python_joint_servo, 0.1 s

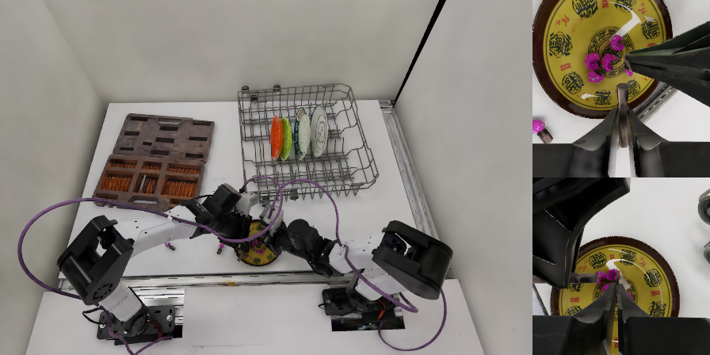R joints 52 78 11 44 -2 0, 199 -44 60, 54 74 -39, 80 -59 -1, 2. L joints -49 94 53 -21 21 -23, 170 1 64, 2 -56 -83, -53 -71 46, 11. Camera -166 -9 984, 52 -7 -85, -10 -99 2
right.servo_j([0.907, 1.363, 0.196, 0.760, -0.030, 0.001])
right.gripper.move(0.002)
left.servo_j([-0.855, 1.644, 0.926, -0.370, 0.361, -0.393])
left.gripper.move(0.011)

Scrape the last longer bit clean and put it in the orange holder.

right.servo_j([0.867, 1.378, 0.191, 0.765, -0.001, 0.003])
right.gripper.move(0.000)
left.servo_j([-0.855, 1.643, 0.924, -0.364, 0.358, -0.390])
left.gripper.move(0.000)
